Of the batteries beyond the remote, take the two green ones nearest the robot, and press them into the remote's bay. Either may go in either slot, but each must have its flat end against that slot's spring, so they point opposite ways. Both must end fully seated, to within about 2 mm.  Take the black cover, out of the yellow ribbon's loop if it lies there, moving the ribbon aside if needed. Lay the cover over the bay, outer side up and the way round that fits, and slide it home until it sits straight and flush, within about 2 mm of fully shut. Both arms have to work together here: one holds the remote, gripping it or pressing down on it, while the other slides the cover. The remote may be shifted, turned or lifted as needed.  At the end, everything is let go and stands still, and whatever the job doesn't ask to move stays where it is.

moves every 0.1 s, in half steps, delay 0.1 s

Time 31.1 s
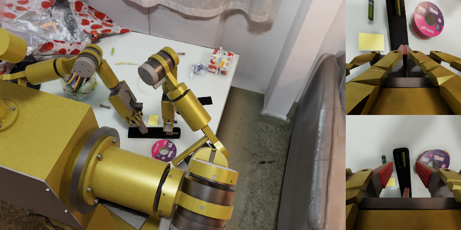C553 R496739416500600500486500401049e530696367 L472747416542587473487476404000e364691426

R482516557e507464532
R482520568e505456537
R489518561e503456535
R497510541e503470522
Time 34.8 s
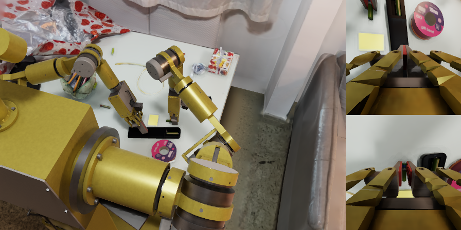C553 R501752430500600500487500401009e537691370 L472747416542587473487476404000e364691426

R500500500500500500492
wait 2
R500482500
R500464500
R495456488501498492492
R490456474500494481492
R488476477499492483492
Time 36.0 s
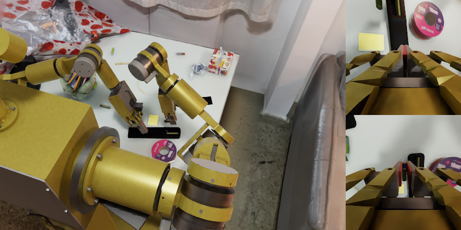C553 R499742424514599500492501400009e531689374 L472747416542587473487476404000e364691426

R494500487500498494492
R494500492
R496500492499498496492
R496498492499498496492
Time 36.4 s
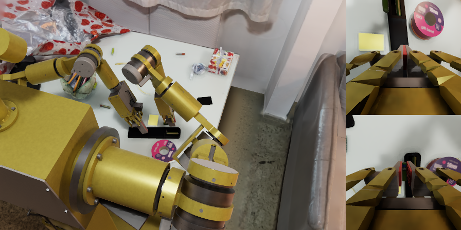C553 R498742422518598500494501400009e528690373 L472747416542587473487476404000e364691426

R496498494499498496492
R498500493e480510498
R497500495499498496492e478512495
R494502494
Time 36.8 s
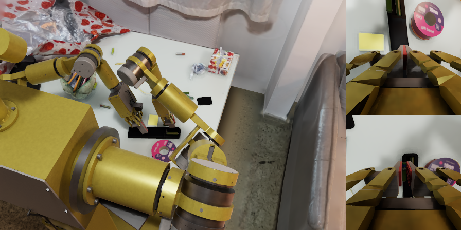C553 R498742420521598500495501400009e525691373 L472747416542587473487476404000e364691426

R496500494
R499500496499498497492
R499500496
R497498495501500496492
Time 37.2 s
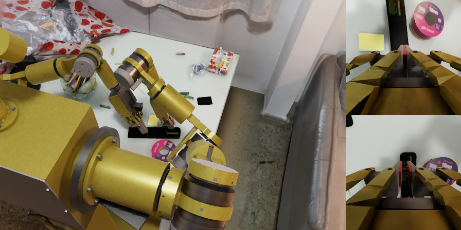C553 R497742419523597499496500400009e524692373 L472747416542587473487476404000e364691426

R497500495
R497500497499498497492
R497500497e484506497
R497500495501498498492e485508495
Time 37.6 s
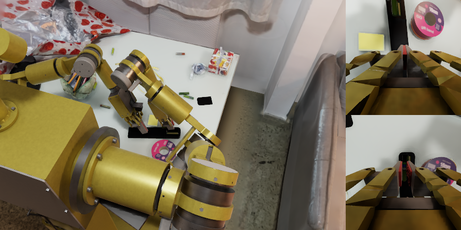C553 R497742418525597500497500400009e523692373 L472747416542587473487476404000e364691426

R496500494501498498492
R499500496499500497492
R499500497
hold
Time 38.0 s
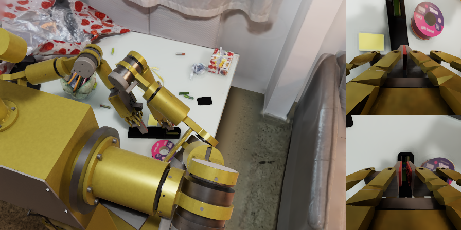C553 R497742418527596499498500400009e521693373 L472747416542587473487476404000e364691426

hold
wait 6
R508502501501498498492
R517504499
R519504500
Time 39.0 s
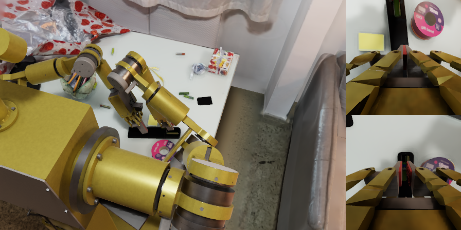C553 R497742417527596500498500400009e521693373 L472747416542587473487476404000e364691426

R521506500501500498492
R516504501
R513508500
R510512501e495512490
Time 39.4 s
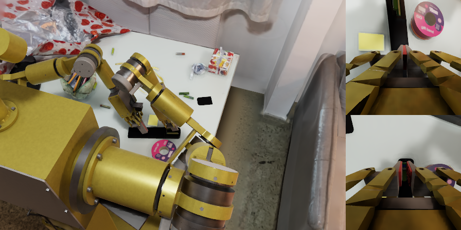C553 R501743417528596500498500400009e523694372 L472747416542587473487476404000e364691426

R508512501499500497492e491512489
R503510499
R500508500
R500508500
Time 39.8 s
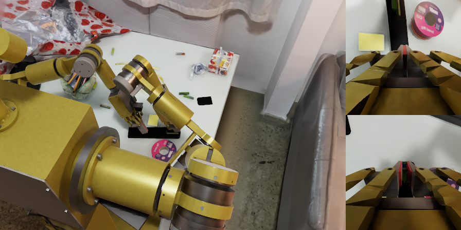C553 R503745418529596499498500400009e523695370 L472747416542587473487476404000e364691426

R500506500
R500504500
R496502499e487508494
R492500499e483510494
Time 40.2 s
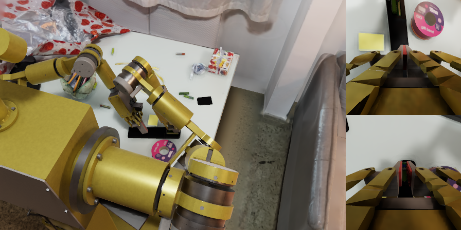C553 R502746418529596500498500400009e523696370 L472747416542587473487476404000e364691426

R490500499
R496500501500500500514
R498500499500500500512
R500500500500500500510
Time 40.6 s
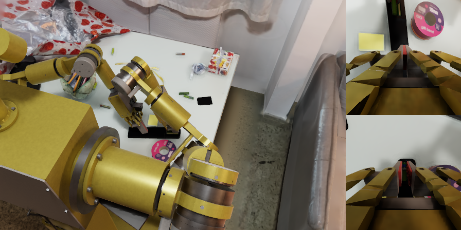C553 R501746418529596500498500400013e521697369 L472747416542587473487476404000e364691426

hold
hold
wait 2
R503496499501500511500
R507492498501500523500
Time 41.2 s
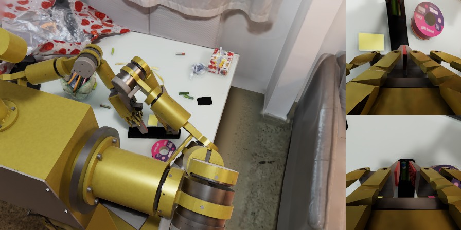C553 R501746418528596500498500400018e522697369 L472747416542587473487476404000e364691426

R509492499500500525500
R509494499500500525500
R509496499502500520482
R507498498500502513482
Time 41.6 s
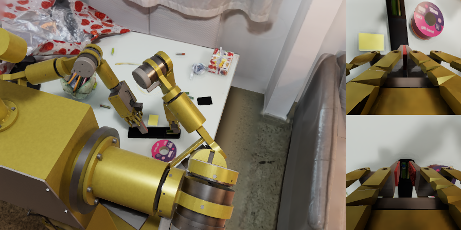C553 R502744417510600501498501400014e528699366 L472747416542587473487476404000e364691426

R505500497498500512491
R504500499500500513500e528500490
R504500499502500507500e523498495
R504500499
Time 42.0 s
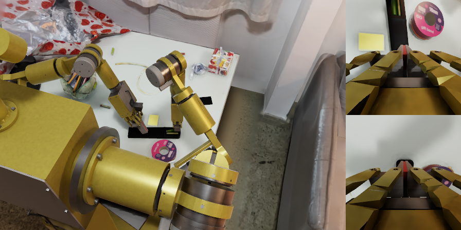C553 R503745417501600500499500400000e532700363 L472747416542587473487476404000e364691426

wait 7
R500502500
R498502499
R498502499
R498504499
R496504501
hold
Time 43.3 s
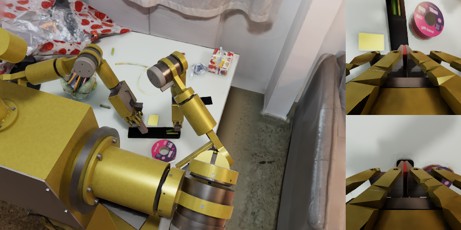C553 R503745417500600501499501400000e533700363 L472747416542587473487476404000e364691426

R498502499
R496504501
R497504501
R498502499e510494501
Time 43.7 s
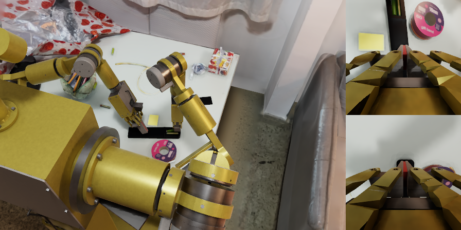C553 R502745417500600501499501400000e533700363 L472747416542587473487476404000e364691426

R496502499e510494501
hold
R498504499
R497504501
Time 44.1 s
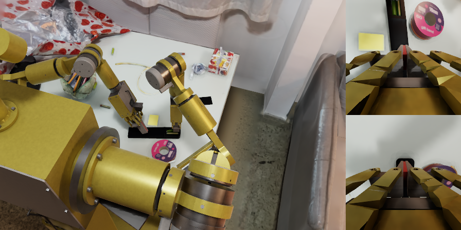C553 R502746417500600501499501400000e533700363 L472747416542587473487476404000e364691426

hold
R498502499
R496504499
R498504499
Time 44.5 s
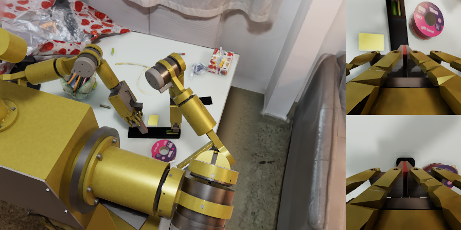C553 R501746417500600501499501400000e533700363 L472747416542587473487476404000e364691426

R497504501
R496504501
hold
R498502499
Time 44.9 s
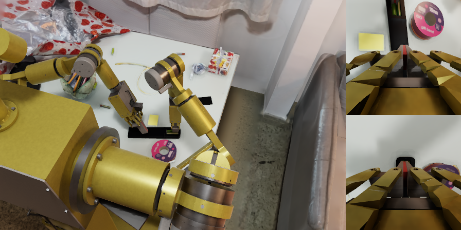C553 R501747417500600501499501400000e533700363 L472747416542587473487476404000e364691426

R496504499
R496504499
R497502501
R497504501e506496502
R496504499
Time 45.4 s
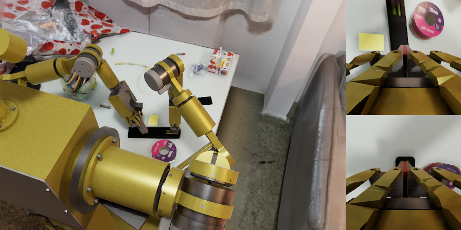C553 R500748417500600501499501400000e533700363 L472747416542587473487476404000e364691426

hold
R496502501
R497502501
hold
R500500500
R500498500
R501496498
hold
R500490500
R500480500
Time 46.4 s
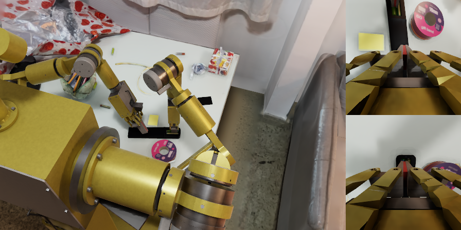C553 R500747417501600501499501400000e533700363 L472747416542587473487476404000e364691426

R497474501500516500540
R497470501500532500540
R497470501502534501540
R497470501502534501540
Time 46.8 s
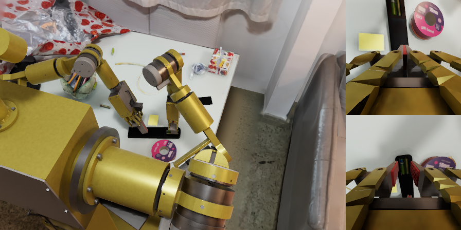C553 R500742417501600500483500402032e531699365 L472747416542587473487476404000e364691426

R498482499500518500529e499492508
R497496501499502502518e509494505
R502500501500500500506
hold
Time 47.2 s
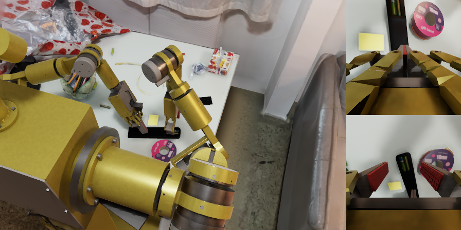C553 R499739417500600501471501404067e529698366 L472747416542587473487476404000e364691426

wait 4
R502502507500506500500e502498501
R509508524502520501500e511492504
R519514546505536504500e525486506
R534520565507550504500e535480509
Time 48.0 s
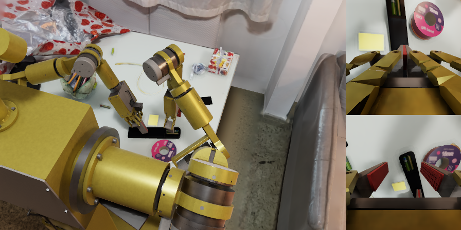C553 R501740421500600502461502408067e531696367 L472747416542587473487476404000e364691426

R548522581507562504500e540472513
R562522589507570504500e542468514
R574518595510572507500e545464510
R582512592512570508500e546466507
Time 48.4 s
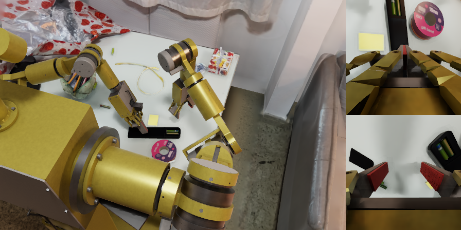C553 R511745440498600509421504438067e539691369 L472747416542587473487476404000e364691426

R583506581512566508500e540468507
R578502569510558507500e534470505
R562500554508544507500e526476504
R539500529505524504500e516486501
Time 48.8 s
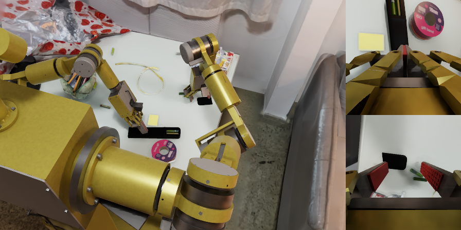C553 R527746457498598519402501481067e547684371 L472747416542587473487476404000e364691426

R516500509502508501500e506496500
R504500501
hold
hold
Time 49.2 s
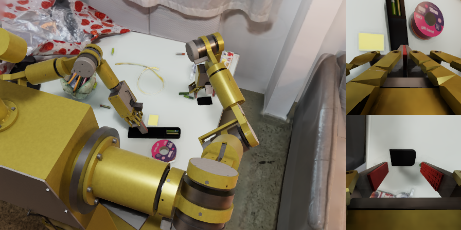C553 R531746459498598520401500488067e549683371 L472747416542587473487476404000e364691426

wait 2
R502510501e501506496
R505532497e501514490
R506536496e502516488
R504518495e501508492
R503504499
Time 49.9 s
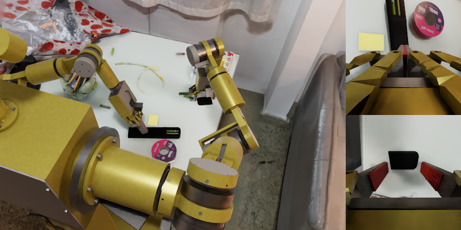C553 R531751459498598521401500489067e549685369 L472747416542587473487476404000e364691426

hold
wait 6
R501502498
hold
R500502500
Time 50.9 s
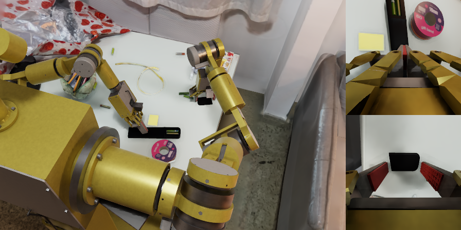C553 R532752459498598520401500489067e549685369 L472747416542587473487476404000e364691426

R500504500
hold
R501502498
R501504498
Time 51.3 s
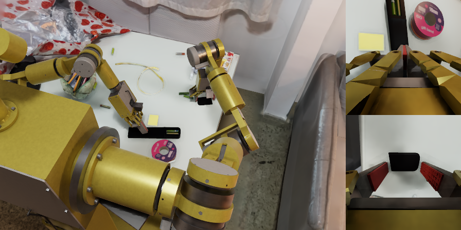C553 R532752459498598521401500489067e549685369 L472747416542587473487476404000e364691426

R500504500
R500504500
hold
R500502500
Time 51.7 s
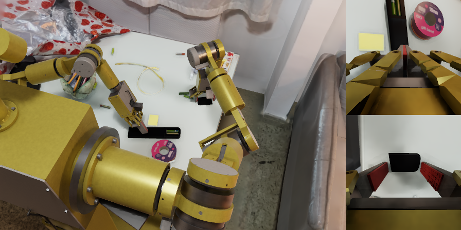C553 R532753459498598521401500489067e549685369 L472747416542587473487476404000e364691426

R500504500
R501504498
R500504500
R500500500
R500500500
hold
R498498499
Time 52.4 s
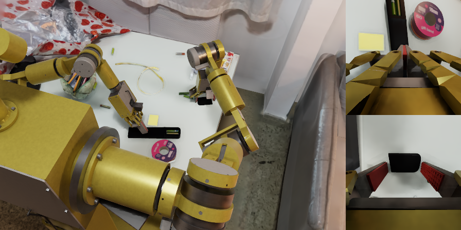C553 R532753459498598521401500489068e549685369 L472747416542587473487476404000e364691426

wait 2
R500494500
R500488500
R500492500500500500495
R500498500500500500495
R498498499500500500495
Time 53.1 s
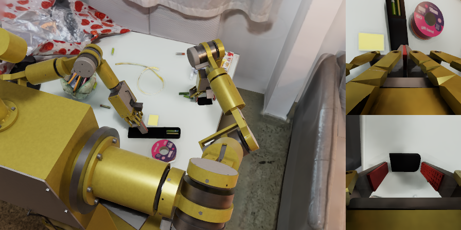C553 R532752459498598520401500489065e549685369 L472747416542587473487476404000e364691426

R498500499500500500495
R500500500502500501495
R500500500500500500495
R500500500500500500495
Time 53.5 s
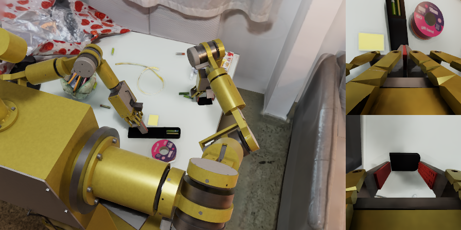C553 R532752459498598521401500489057e549685369 L472747416542587473487476404000e364691426

R500500500500500500495
R501500498500500500495
R500500500500500500495
R500502500500500500495
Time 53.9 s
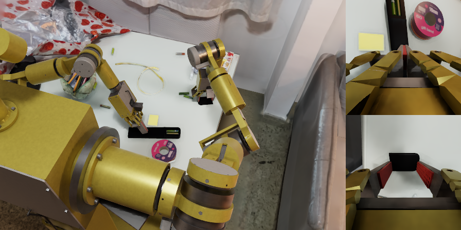C553 R532752459498598521401500489052e549685369 L472747416542587473487476404000e364691426

R499498502500500500495
R500500500500500500495
R500500500502500501495
R501500498500500500495
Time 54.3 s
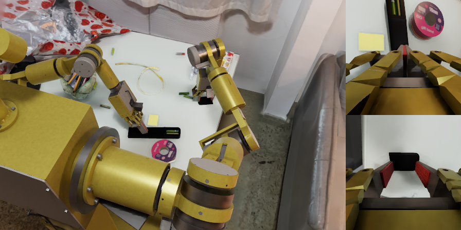C553 R532751459498598521401500489046e549685369 L472747416542587473487476404000e364691426

R498500499500500500495
R499500502500500500495
hold
hold
